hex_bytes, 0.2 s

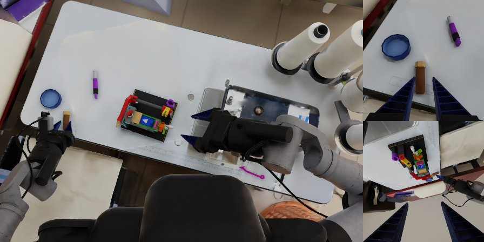R 22 875 144, -68 70 22, -45 -17 -87, 63. L -422 1113 198, 3 65 76, 100 0 -4, 34. Camera 1159, 0 98 18, 100 0 0

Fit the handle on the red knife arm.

8008008008008008006307E37D480980C7FB7EAA91
